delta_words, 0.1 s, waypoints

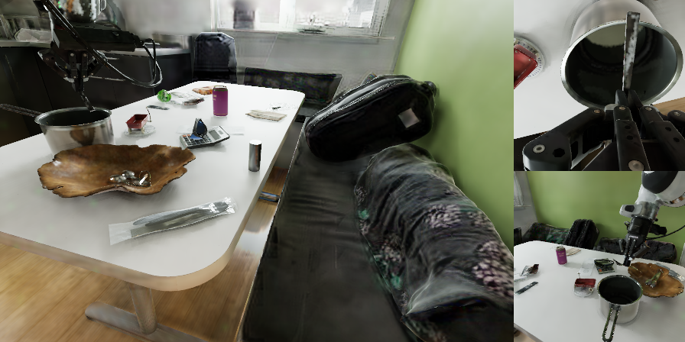R -432 140 640, -34 91 25, -65 -3 -76, 7. Camera 331, 3 49 87, 100 -6 0

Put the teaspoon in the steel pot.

R left 28 down 1 away 13 tipaway 3 tipleft 1 close 7
